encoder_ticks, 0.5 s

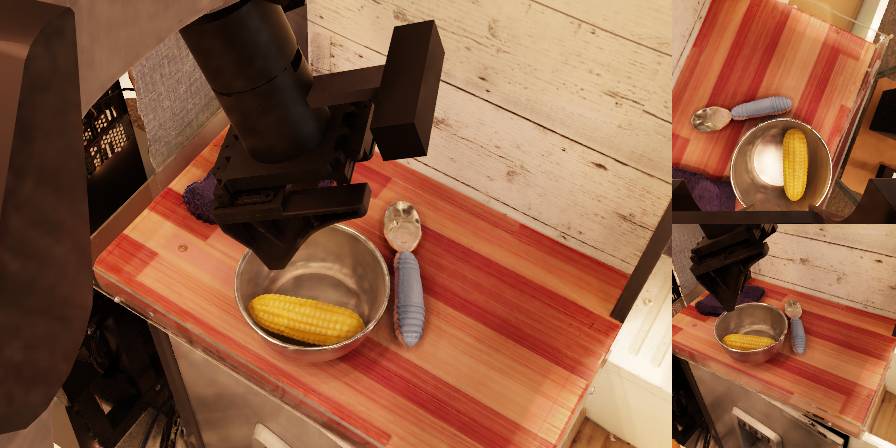R joints 16 106 85 -72 21 83, 320 72 100, 7 -36 -93, -92 -38 8, 46. Camera 43 -160 608, 49 32 -81, 55 -83 0
2233,3251,3019,1232,2290,2995,46

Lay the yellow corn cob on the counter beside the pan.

2236,3265,3020,1216,2278,3003,47
